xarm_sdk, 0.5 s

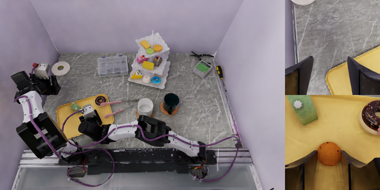R 221 278 21, 82 46 -35, 49 -87 0, 43. L 339 459 163, 81 -9 -58, -11 -99 1, 60. Camera -183 4 944, 52 -3 -86, -1 -100 2
right.set_servo_cartesian([220.6, 277.9, 21.0, 179.6, -69.3, 29.5])
right.set_gripper_position(404)
left.set_servo_cartesian([339.3, 458.7, 163.0, 179.5, -54.4, -5.8])
left.set_gripper_position(567)

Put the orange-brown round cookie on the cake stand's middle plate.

right.set_servo_cartesian([221.5, 270.5, 58.6, 183.7, -70.5, 26.0])
right.set_gripper_position(308)
left.set_servo_cartesian([339.4, 458.6, 163.0, 179.4, -54.4, -5.8])
left.set_gripper_position(571)
